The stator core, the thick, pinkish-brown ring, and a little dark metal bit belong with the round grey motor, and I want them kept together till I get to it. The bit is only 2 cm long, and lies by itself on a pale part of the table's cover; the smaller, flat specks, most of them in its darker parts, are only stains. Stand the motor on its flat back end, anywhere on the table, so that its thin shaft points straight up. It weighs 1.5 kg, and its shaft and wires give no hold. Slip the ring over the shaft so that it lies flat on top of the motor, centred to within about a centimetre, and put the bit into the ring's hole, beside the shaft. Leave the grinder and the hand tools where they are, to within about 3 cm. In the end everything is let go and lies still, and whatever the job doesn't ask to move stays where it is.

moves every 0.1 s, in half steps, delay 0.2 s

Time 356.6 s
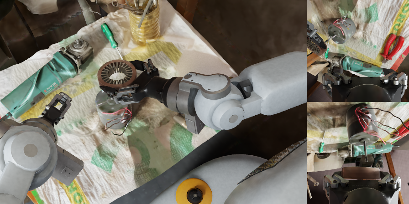C563 R472698371422540548444489418091e615671369 L441693341486580559439540432101e432625208

R484482501510496503490
R486482502509496504490
R485484504509496504490
R486486502510496503490
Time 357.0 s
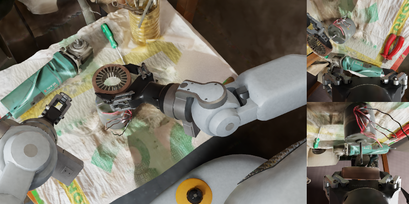C563 R469698369420537547447495415091e613671369 L441693341486580559439540432101e432625208

R486484499510496503490
R484482501509496504490
R488482503506498505490
R492482507
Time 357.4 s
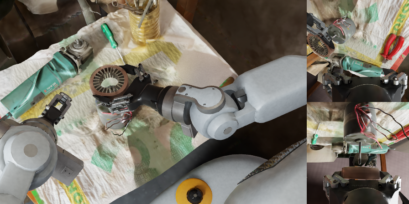C563 R467699368419534547450499413091e612671370 L441693341486580559439540432101e432625208

R495480506
R495480506
R495480506
R496484505
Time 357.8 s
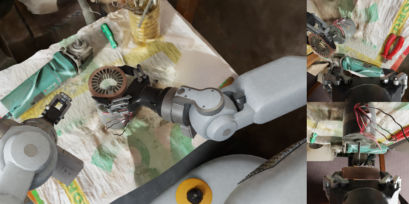C563 R467699368418533547450500413091e612671370 L441693341486580559439540432101e432625208

R498488503
R499492502
R499494502
hold
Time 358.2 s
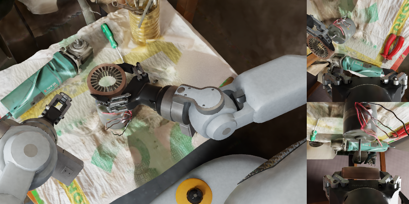C563 R467697368418532547450500413091e612671370 L441693341486580559439540432101e432625208

hold
hold
hold
R500520500
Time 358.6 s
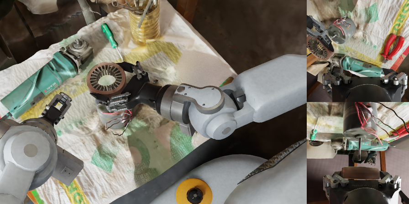C563 R467696368418532547450500413091e612671370 L441693341486580559439540432101e432625208

R500538500
R502564497
R504570495
R504562498
R504550498
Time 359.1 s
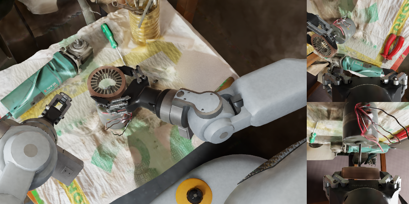C563 R466704369418531548450499414091e612672368 L441693341486580559439540432101e432625208

R501540498
R501536496
R502530497
R502526497
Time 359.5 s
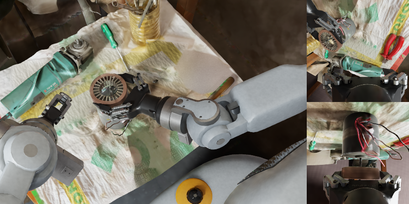C563 R466711369418531548450500414091e612674367 L441693341486580559439540432101e432625208

R502520497
R501520496
R500520497
R501522496
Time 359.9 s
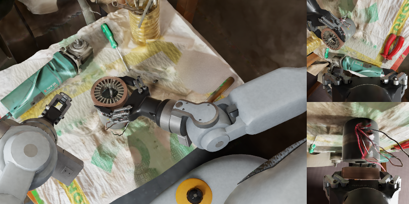C563 R467713369418531548450500414091e612675366 L441693341486580559439540432101e432625208

R502520497
R502516497
R502510497
R501508496
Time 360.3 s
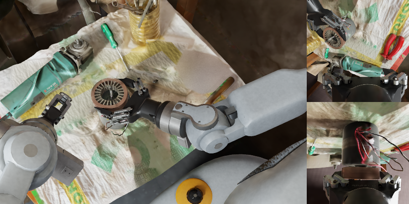C563 R467716369418531548450500414091e611675366 L441693341486580559439540432101e432625208

R501508496
R500506497
hold
hold
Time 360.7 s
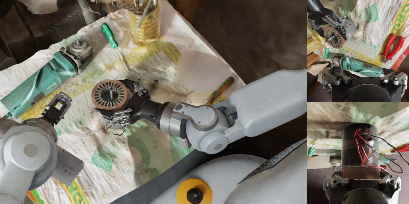C563 R467716368418532548450500414091e611675366 L441693341486580559439540432101e432625209

hold
R500502500500500500514 L514496521497494498496
R500502500500500500512 L531492543493488492500
R503500500500500500510 L545484561493488490485
R506506499 L541486563493488490487
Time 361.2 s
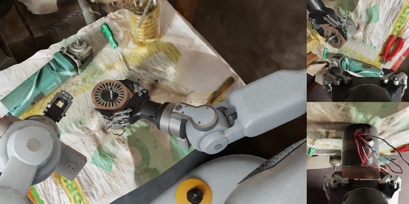C563 R466716368418531548450500413098e611675366 L445693344486582556443539428099e430626216

R507506500 L542486561493488490491
R515504494 L541492558493486490486
R521498488 L543496559491484488487e497518600
R525498484 L544500558491484488491e503514602
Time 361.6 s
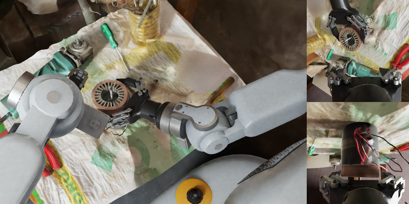C563 R467715368418531548450500414101e612675366 L454691356488586549454539420083e426629236

R518500489 L529498542496490492500
R526496485 L530504537494490491486
R540488480 L539510542490484487487
R548486473 L551510553490484487491e516488592
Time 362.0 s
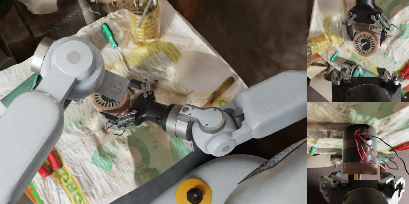C563 R471714366418531548450500414101e616674366 L461692364490590543464537414071e427630253

R533494480 L528504536493490492500e510476557
R539490482500496497500 L526512532493488492486
R556484482500494497500 L537522538491482488486
R568478479498492499500 L552528544488484486490
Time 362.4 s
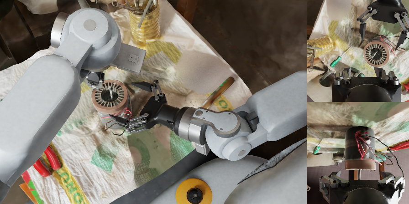C563 R478711362417531547450500413101e623671366 L470694373493593537476534409058e430629268

R570480483498492499500 L546532539488482486483e529490569
R573484492500494500500 L542534537488480486485e529486562
R576484499500494500500e584440485 L535534534488482489490
R551494498e558460486 L520522523493488492500
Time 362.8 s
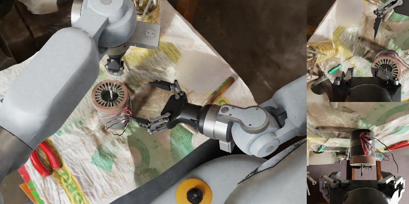C563 R491706360415531543455500411101e635662366 L481700380500596528491528404037e435630280

R551492505498496499500 L520526517493488490491
R561488508 L528534519490484487491e522500534
R577490517501496498500 L538542523488482486494e528500543
R551496505 L515528516494488495500
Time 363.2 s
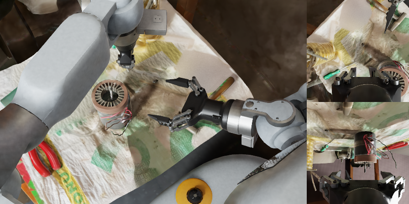C563 R503703361414531540458499409101e647652364 L488705385506597522502522402028e440631288

R552496511500498497500 L512530511493488492500
R560492513498496499500 L520540510490484487500
R573494519500496497500 L525546514488484486500
R552500514 L514530511494488491500e516502519
